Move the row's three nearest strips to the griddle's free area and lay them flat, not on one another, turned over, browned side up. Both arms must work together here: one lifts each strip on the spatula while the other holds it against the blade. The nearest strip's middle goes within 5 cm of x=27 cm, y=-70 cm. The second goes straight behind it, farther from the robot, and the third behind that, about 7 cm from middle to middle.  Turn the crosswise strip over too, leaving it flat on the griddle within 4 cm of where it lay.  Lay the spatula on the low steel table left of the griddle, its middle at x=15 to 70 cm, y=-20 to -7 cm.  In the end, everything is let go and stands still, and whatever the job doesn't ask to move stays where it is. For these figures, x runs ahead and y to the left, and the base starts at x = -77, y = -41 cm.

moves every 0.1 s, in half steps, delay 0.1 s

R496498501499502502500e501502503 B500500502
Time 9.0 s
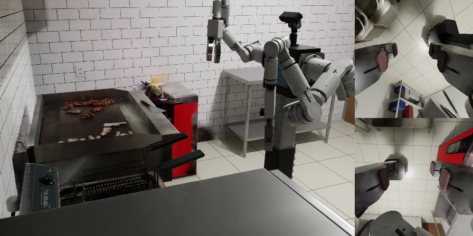C520 R566608842496600497467502594101e591548906 L608662606509600505534493594102e643619589 E500539

R482488502494510504500e507504509
R462474510488520510500e517510519
R444460518482532515500e526516529
R428446527475542516500e530522534
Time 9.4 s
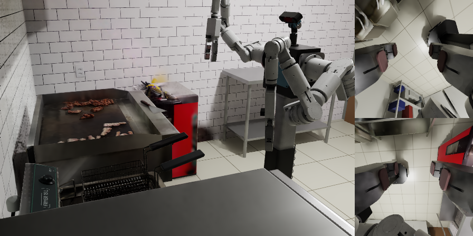C520 R560604844490599492478505597101e593549908 L608662606509600505534492594102e643619589 E500539

R416434544469548521500e534530540
R407426562463556520500e537540544
R406424582457562518500e533546542
R403422607451566516500e531558543
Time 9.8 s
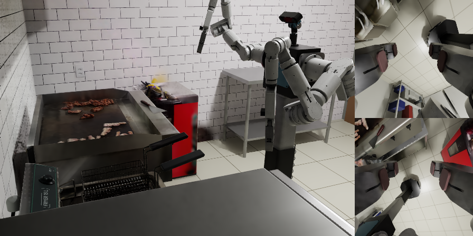C520 R540590855469592477515529595101e600556916 L608662606509600505534493594102e644619589 E500539

R406430627448568515500e526564539
R411446644443570511500e517574536
R418468653438570505500e507580528
R423494655436566500500e493580519
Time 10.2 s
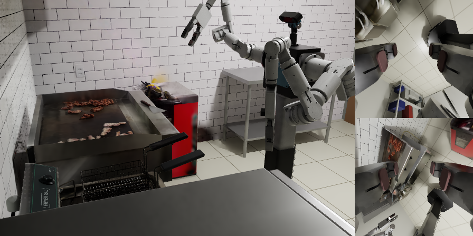C520 R519577885445577467554563556101e604569924 L608662606509600505534493594102e643619589 E500539

R426522649434562495500e481580510
R426550632434558488500e468576501
R424572608440552482500e459564491
R424588581444546477500e445554482
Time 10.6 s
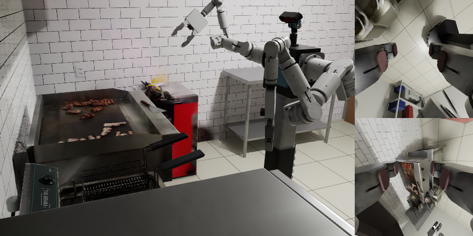C520 R503584917432564464571570492101e600584925 L608662606509600505534493594102e643619589 E500539

R421588548447540476500e430544470
R419578517453534478500e427528460
R418578491460528475500e427514456
R421564471467524473500e429496450
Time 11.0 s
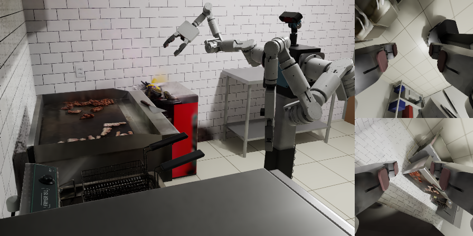C520 R487604928433564462572545447101e587592920 L608662606509600505534493594102e643619589 E500539

R427546461475522474500e432482447
R434526454482518479500e438472448
R443510451488516481500e445462448
R453494455492514482500e455452449
